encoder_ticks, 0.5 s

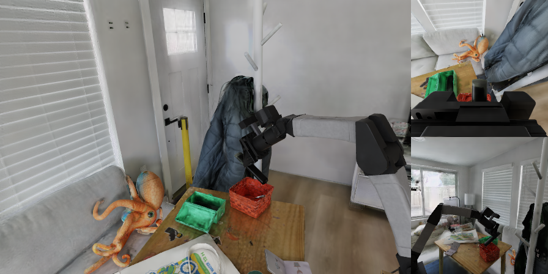R joints -25 119 109 -30 -10 -8, 515 -214 177, 76 -16 -63, -21 -98 0, 34. Camera 215 578 623, 49 -79 -36, -86 -50 -6
1764,3403,3288,1706,1936,1957,34

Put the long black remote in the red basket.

1765,3411,3175,1820,1941,1961,22
